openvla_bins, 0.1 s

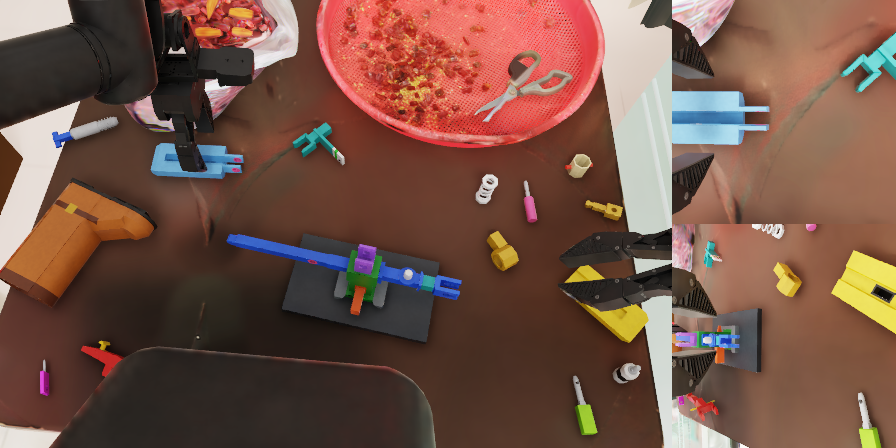R 290 62 685, -68 18 71, -22 87 -44, 32. L -220 -123 919, 1 45 90, -5 89 -44, 71. Camera 819, 0 -45 -89

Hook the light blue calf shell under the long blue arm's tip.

128 128 128 128 128 128 78 128 128 128 128 128 128 170
